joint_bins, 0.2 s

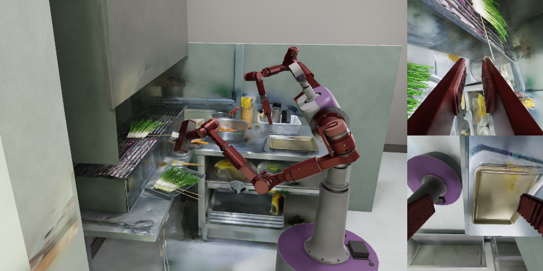R joints 79 32 -32 -115 126 98 50, 338 -413 207, -30 -1 -95, 2 -100 1, 92. L joints -5 99 -71 -67 -42 65 -36, 860 52 229, 55 -73 -40, -20 -58 79, 16. Base. Camera 522 1796 897, 10 -93 -34, -99 -11 0

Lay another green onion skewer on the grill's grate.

128 128 128 128 128 128 128 255 148 121 98 112 123 151 163 44 128 128 128
